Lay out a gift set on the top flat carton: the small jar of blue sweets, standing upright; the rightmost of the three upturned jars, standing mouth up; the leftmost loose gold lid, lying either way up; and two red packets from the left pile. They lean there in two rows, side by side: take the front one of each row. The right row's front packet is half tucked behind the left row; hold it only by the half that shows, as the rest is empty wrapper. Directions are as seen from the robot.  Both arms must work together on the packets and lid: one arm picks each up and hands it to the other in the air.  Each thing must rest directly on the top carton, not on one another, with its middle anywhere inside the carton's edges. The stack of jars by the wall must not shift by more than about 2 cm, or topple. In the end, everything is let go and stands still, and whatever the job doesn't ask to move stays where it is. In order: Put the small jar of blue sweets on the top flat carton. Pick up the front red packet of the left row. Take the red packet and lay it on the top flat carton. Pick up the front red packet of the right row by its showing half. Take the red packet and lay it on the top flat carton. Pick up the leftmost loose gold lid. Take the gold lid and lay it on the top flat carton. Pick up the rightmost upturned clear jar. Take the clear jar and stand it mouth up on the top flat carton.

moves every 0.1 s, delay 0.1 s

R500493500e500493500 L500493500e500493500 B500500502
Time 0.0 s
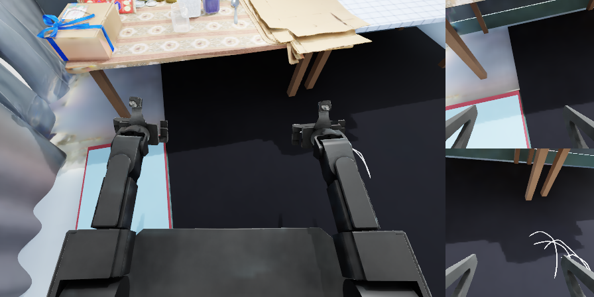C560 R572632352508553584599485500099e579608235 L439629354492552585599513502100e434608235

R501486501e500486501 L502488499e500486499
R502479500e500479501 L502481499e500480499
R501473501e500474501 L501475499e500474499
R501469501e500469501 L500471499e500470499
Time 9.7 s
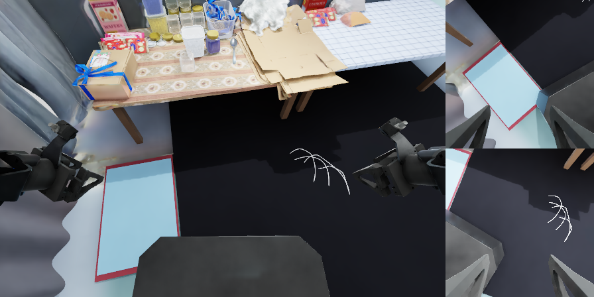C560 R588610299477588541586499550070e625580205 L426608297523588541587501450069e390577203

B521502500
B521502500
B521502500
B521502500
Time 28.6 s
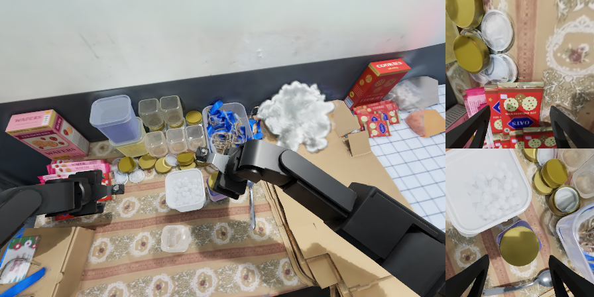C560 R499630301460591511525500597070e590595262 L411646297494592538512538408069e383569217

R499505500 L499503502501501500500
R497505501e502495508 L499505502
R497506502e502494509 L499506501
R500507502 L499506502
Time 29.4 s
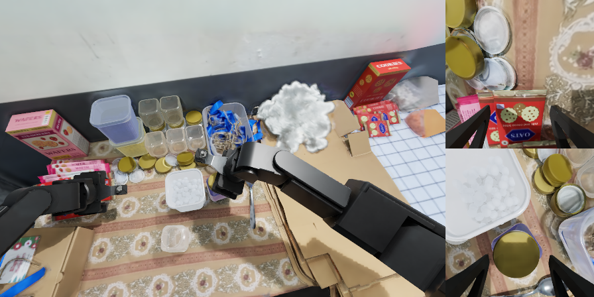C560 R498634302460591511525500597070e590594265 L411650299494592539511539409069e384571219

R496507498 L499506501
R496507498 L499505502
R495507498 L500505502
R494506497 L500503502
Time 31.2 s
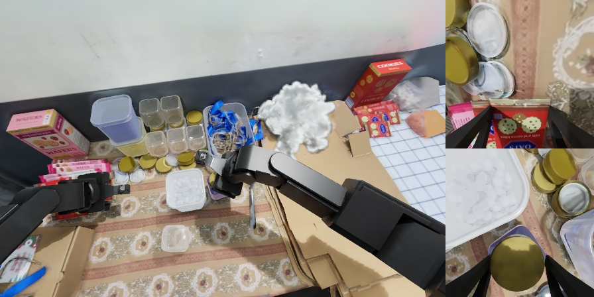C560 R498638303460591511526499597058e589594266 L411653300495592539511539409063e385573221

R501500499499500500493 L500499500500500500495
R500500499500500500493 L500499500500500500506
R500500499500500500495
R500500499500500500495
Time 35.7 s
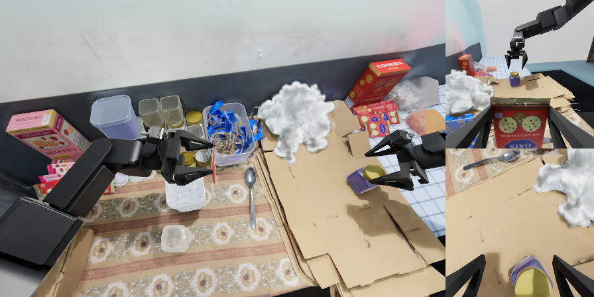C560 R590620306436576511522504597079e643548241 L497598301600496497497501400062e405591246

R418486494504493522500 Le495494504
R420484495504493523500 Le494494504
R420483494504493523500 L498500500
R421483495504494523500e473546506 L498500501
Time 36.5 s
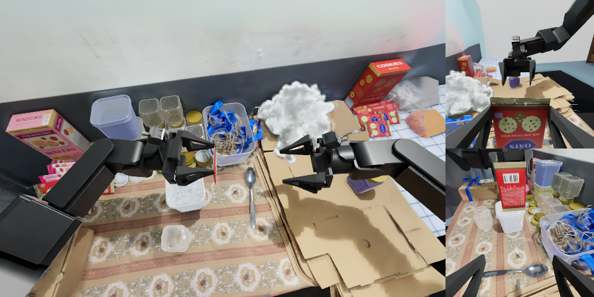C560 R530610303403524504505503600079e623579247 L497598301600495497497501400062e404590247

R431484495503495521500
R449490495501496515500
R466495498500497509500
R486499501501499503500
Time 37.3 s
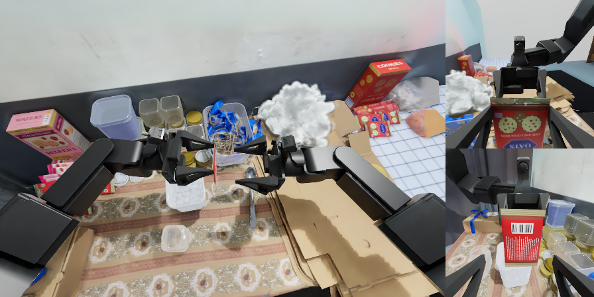C560 R508605300400500499499500600079e608592250 L497598301600495497497501400062e403589247

R497497502
R497498501
R498498501
R500498502
R500498502
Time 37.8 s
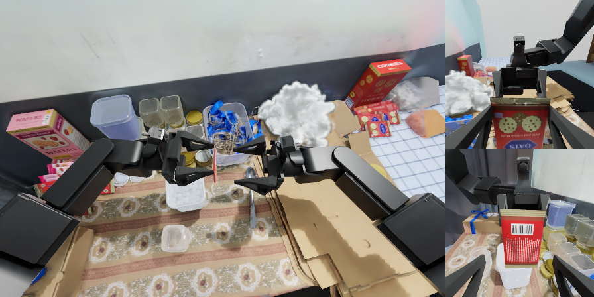C560 R507605300400500499499500600079e608592250 L497598301600495497497501400062e403589247

R500498501
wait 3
R496499501
R491498501
R482498502
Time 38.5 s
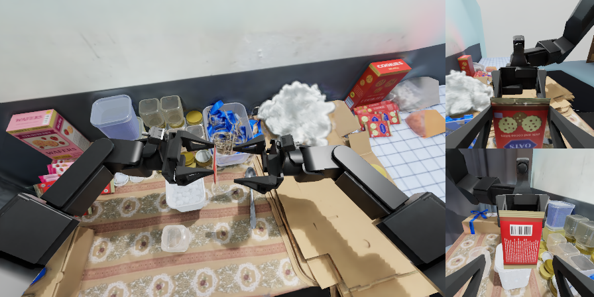C560 R506605301400500499499500600079e606592251 L497598301600495497497501400062e403589247

R477497502
R476497502
R478498501
R485500501
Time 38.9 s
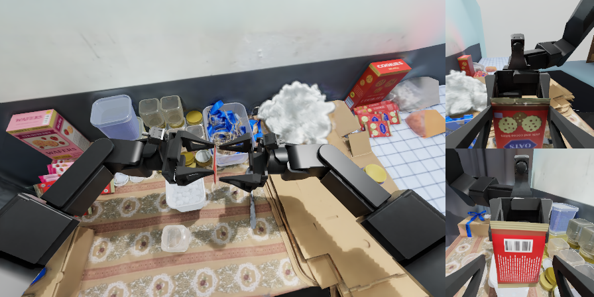C560 R497604302400500499499499600079e601595253 L497598301600495497497501400062e403589247

R489500500
R496501501
hold
R500500501500500500495
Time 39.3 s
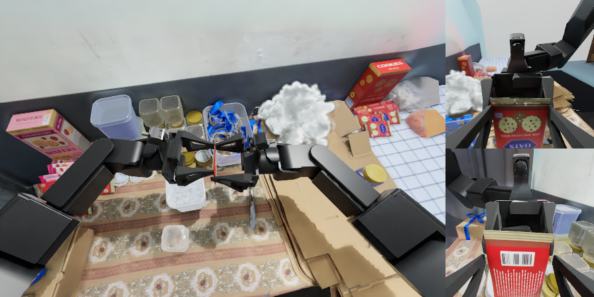C560 R494604301400499499499500600079e598596254 L497598301600495497497501400062e403589247

R500501500500500500495
R500500500500500500490
R500500500499500500490
R500499500499500500490
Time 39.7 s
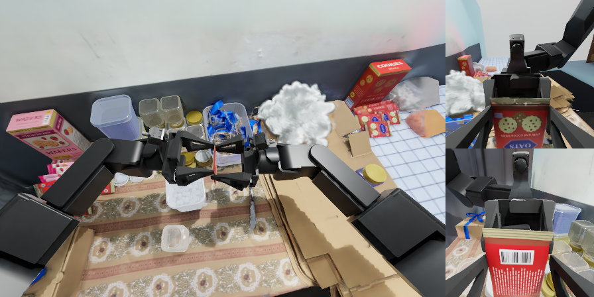C560 R494604301400500499499500600066e598596254 L497598301600495498498501400062e403589247

R500499500500500501490
R500498501500501501490
R500499501500501500490
R500499500500500500495
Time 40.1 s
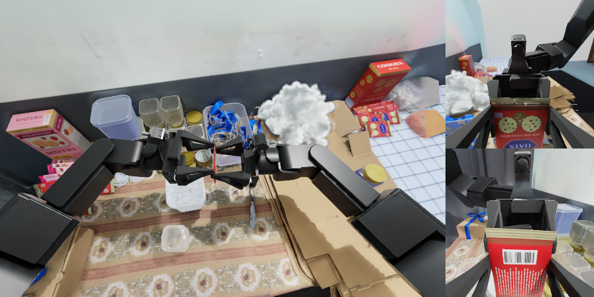C560 R494604301400500498498500600062e598596254 L497598301600495498498501400062e403589247

R500499500500500500495
R500499500500501500495
R500499500500500500505
hold
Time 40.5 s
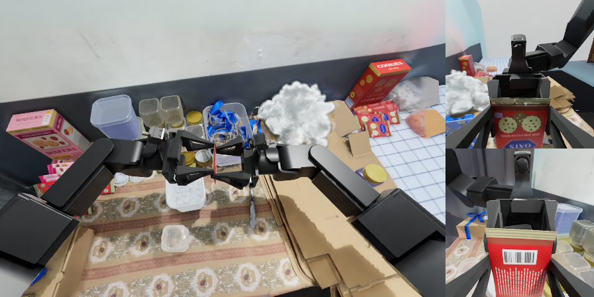C560 R494604301400500498498500600062e598596254 L497598302600495498498501400062e403589247

hold
L500499500500500500518
L500499500500500500518
L500500501500500500511
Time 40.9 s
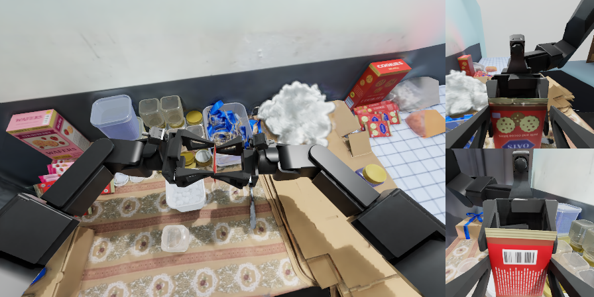C560 R494604302400500499499500600062e598596254 L497598301600495497497501400078e403589247

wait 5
R502499500 L497499501
R503499500 L494499501
R515501499500500499500 L482502501500499502500
R527502499500500497500 L470504502500498505500
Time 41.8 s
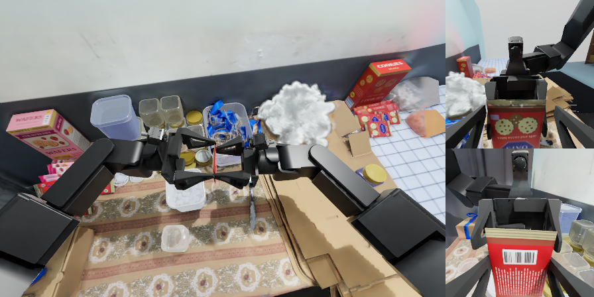C560 R494604301400499498498500600062e601595254 L496597300600494496496501400079e400587247

R547510496501501489500 L456512501501497515500
R560514492502500483500 L450514501502496521500
R567517484502499477500 L446514497502495527494
R568521480502498473500 L447515494503495531494
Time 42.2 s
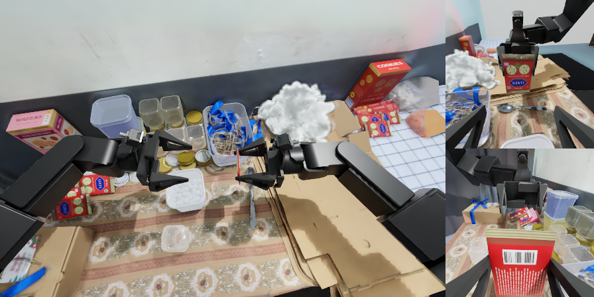C560 R515609300402521498498499600062e614586251 L477604302597524502501502400076e389577244

R568519476503497473500 L448518488502497532492
R567519477502497473500 L450518486501497531500
R566519475502497473500 L452520484500498531500
R566519477502497472500 L452520484500498531500
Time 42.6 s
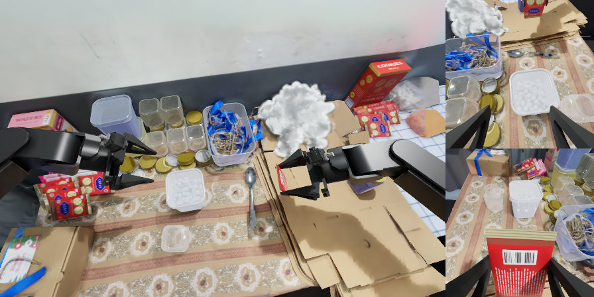C560 R541617293417556497494496600062e630570245 L455612300574566510506507400068e377560239

R567520475501497471500 L451520485500497531500
R567519476501497472500 L451519485500497531500
R568521473501496472500 L451520484500497531500
R567520474501497472500 L452519485500497531500
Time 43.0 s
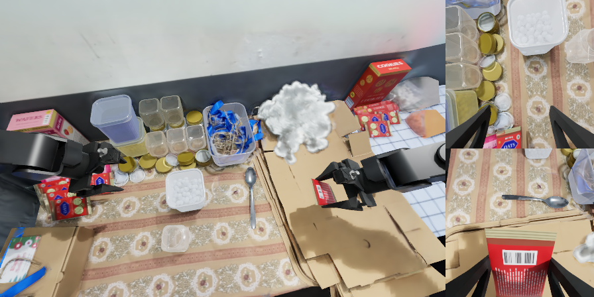C560 R568626287447585498489495599062e640556240 L433620298535592516509513401068e372550236

R567519474500497472500 L453520483499498531500
R566518473500497472500 L453520485499497530500
R561520476500497474500 L456522485499497527500
R555523475499497477500 L458524485499497525500
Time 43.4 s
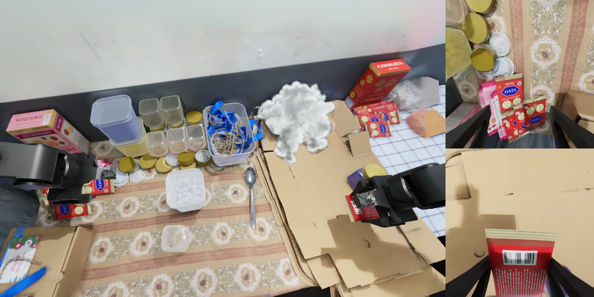C560 R595634280484599500484498599062e644547235 L413627296489598518507519402068e372548235

R535530482499499486500 L467530486498498516500
R525537484498499491500 L475536486497498507500
R514538490498501495500e492524497 L482538487497498502500
R502537490497501499500e491527497 L486537487497499500500
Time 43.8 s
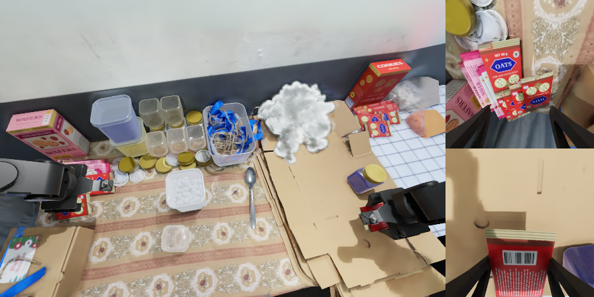C560 R605646277499600501481499598062e643549234 L401637294473594519505521402068e372550235

R501526492 L489527489497498501500
R507514495 L494519490497498500500
R508507495 L498511492
R506505495 L499507491
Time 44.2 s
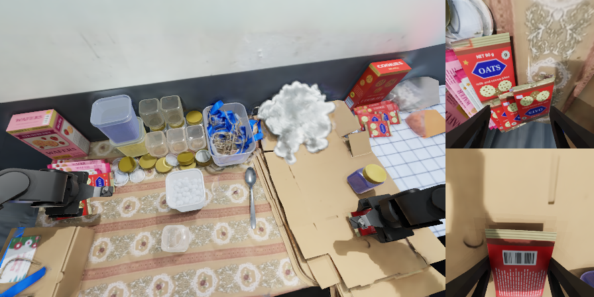C560 R604653277499600500482500598062e641555234 L397643293473594518506521402068e373553235

R503503495 L500506492
R504502496 L501506492
R504493496499500499518 L501506492
R504485496499500499518 L501506492
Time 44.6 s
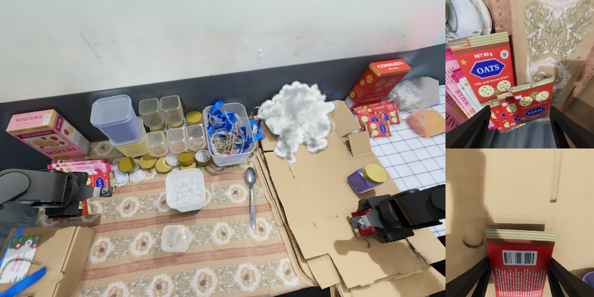C560 R604653276499600500483500598067e642554234 L397644292473595518506520402068e373553235

R502470496500500500512 L501504495
R506458498 L501502498
R507463498
R504474498
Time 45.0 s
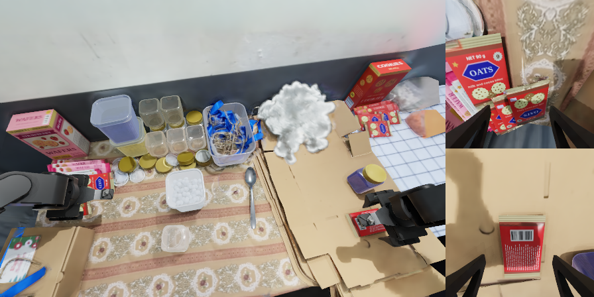C560 R605641276499600500484500599078e644548233 L398645291473595517506519402068e373553234

R500487496
R502494496
R503497496
R503497496
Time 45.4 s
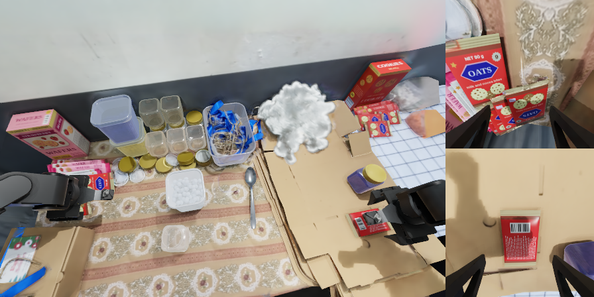C560 R604639276498600500483499599078e645545233 L398645291473595517506519402068e373554234

R503497496
R503497498
R502497499
hold
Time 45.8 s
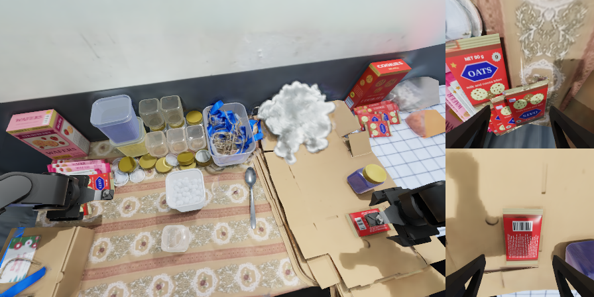C560 R605638276499600500483500598078e645544233 L398645291473595516506519402068e373554234

hold
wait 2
L498502499
L497504498
L498504497
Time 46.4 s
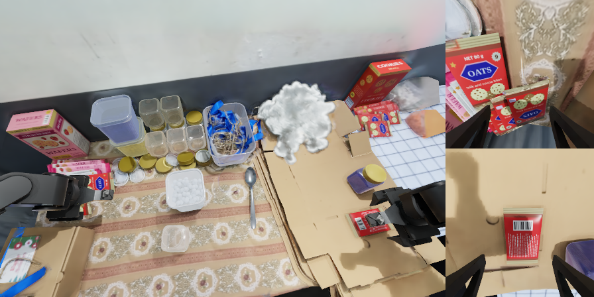C560 R605638275499600500483500598078e645544232 L397646291473595517506519402068e373554234

L500505498
L501506499
L500506499
L500506499499499500500
